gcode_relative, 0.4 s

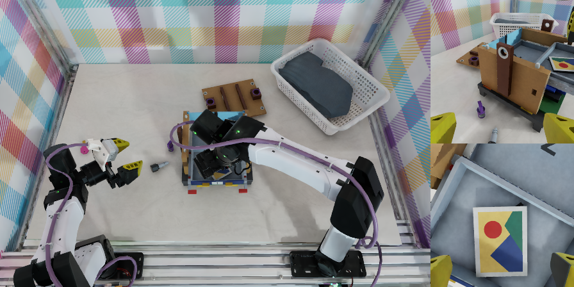R 244 -7 175, 30 17 -94, 51 -86 0, 77. L 260 226 189, 59 -78 -20, -80 -60 1, 69. Camera -159 -6 967, 50 1 -87, -1 -100 -1

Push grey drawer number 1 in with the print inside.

T1 G91 G1 X-41.9 Y-0.5 Z18.2 A7.3 B-12.6 C-8.2 S16.3
T2 G91 G1 X0.0 Y0.0 Z0.0 A0.0 B0.0 C0.0 S69.3
